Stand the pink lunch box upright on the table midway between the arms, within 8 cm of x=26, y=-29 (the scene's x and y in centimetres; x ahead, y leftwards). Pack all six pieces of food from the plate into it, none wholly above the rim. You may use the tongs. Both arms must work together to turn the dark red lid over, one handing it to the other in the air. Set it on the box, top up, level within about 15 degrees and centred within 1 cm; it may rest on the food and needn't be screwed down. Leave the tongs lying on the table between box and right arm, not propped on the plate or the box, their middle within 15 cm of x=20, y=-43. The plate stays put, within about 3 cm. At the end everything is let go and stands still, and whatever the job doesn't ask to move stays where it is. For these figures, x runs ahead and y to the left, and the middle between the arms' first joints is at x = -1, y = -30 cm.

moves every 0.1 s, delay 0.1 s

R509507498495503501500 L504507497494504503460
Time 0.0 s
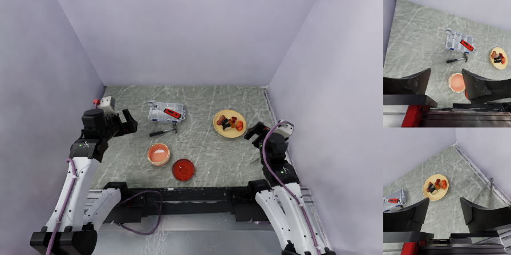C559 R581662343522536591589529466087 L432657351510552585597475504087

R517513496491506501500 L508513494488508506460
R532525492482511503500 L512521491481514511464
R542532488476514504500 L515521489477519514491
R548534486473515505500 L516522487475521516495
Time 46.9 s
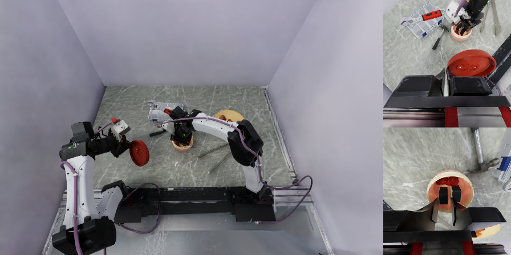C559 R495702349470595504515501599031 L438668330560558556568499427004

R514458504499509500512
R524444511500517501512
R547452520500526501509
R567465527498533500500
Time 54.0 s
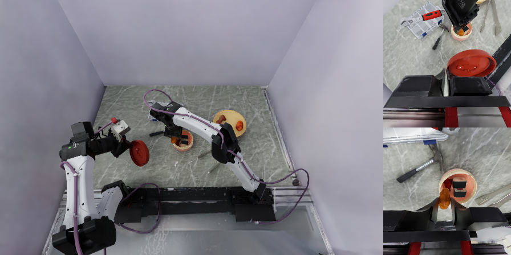C559 R482693354504596529599499488032 L438668330560558555568499427004

R505488508503502500500
R504491506
R502493503
R500495500
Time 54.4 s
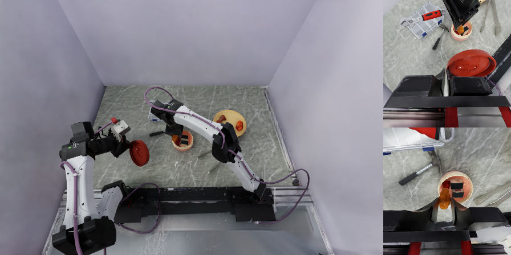C559 R484690356506595531599499485032 L438668330560558555568499427004

R499498499
R499498499
R499499499
R499499499
R499499499
R499498499
R499499499
R499499499
hold
R500499498
R500499498
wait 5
R500498500
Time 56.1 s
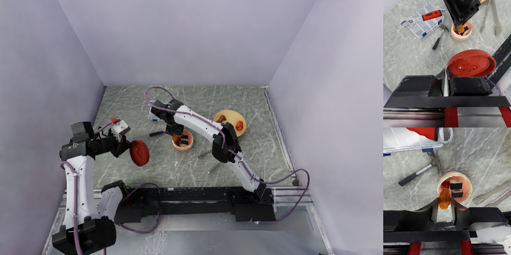C559 R484691356506595531599498485032 L438668330560558555568499427004

R499497500
R499497500
R499498500
hold
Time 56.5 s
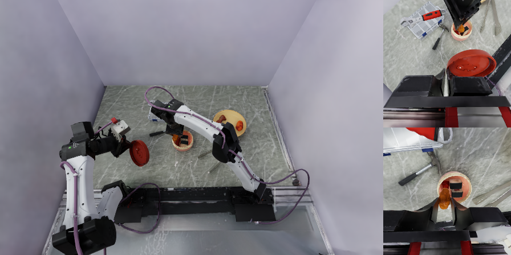C559 R484690356506595531599498485032 L438668330560558555568499427004

hold
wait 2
R499501500501500511500
R500502500503500521500
R499502501505499531500
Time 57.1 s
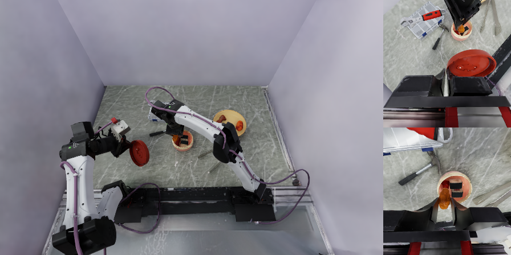C559 R487693353504596529599500485032 L438668330560558555568499427004

R489493511509500539500
R477490520510499534500
R472493520508498524500
R472507516506497514500
